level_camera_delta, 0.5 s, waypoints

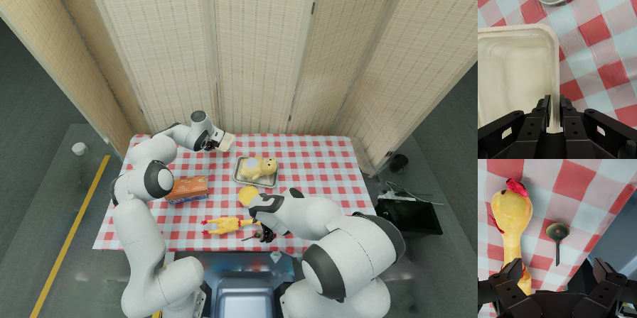R 86 1126 350, -40 91 -14, 34 0 -94, 85. L -146 1100 829, 11 97 23, -38 25 -89, 10. Camera 1198, 0 83 56, 100 0 0

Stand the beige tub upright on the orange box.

R500500500500500500501 L485428459501482500490
